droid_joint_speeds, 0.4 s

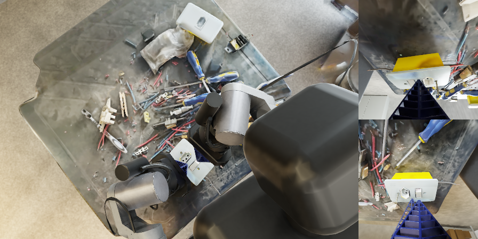R joints -12 -4 38 -112 -20 101 33, 188 38 93, -6 26 -96, -97 -24 0, 0. L joints 9 14 -14 -119 35 88 -22, 194 81 63, 2 -43 -90, 100 7 -1, 0. Camera 119 148 1276, 16 -10 -98, -55 -84 0

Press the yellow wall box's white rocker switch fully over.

[0.00, 0.01, 0.01, 0.02, 0.00, -0.02, 0.00, 1.00, 0.00, 0.00, 0.00, 0.01, 0.00, -0.01, 0.00, 1.00]
